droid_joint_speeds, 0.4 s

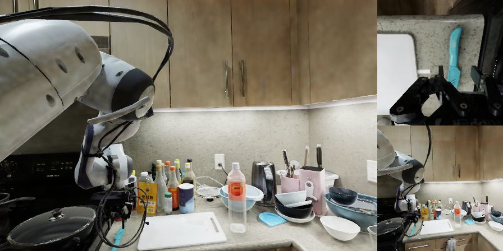R joints -10 47 37 -104 -44 141 24, 590 281 78, 6 3 -100, -48 88 -1, 52. Camera 16 -291 493, 92 38 -1, 38 -92 -3

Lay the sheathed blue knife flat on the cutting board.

[0.08, 0.13, -0.10, 0.07, -0.07, 0.08, 0.05, 0.41]
